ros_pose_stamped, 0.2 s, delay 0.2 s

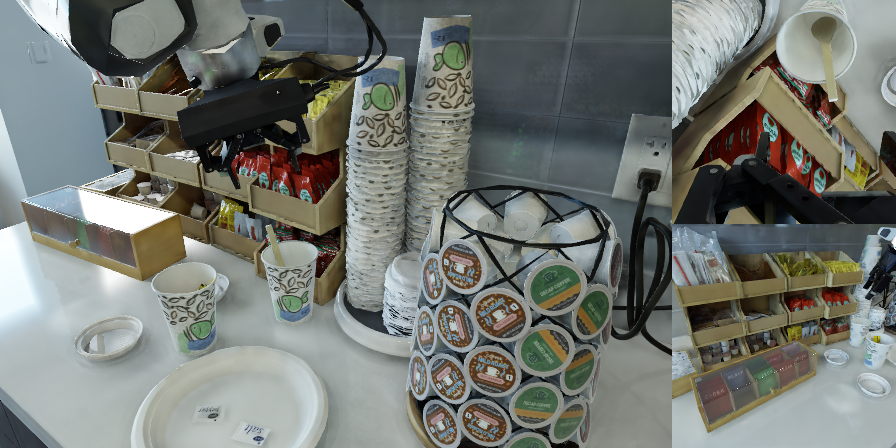R 596 -188 238, 44 -2 -90, -46 85 -24, 83. Camera 31 -488 448, 86 30 -41, 32 -95 -1
pose: {position: {x: 0.5959, y: -0.1881, z: 0.2378}, orientation: {x: -0.260, y: 0.938, z: -0.070, w: 0.217}}
gripper: {position: 0.0828}

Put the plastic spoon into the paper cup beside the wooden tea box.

pose: {position: {x: 0.5813, y: -0.1846, z: 0.2434}, orientation: {x: -0.252, y: 0.944, z: -0.061, w: 0.206}}
gripper: {position: 0.0880}
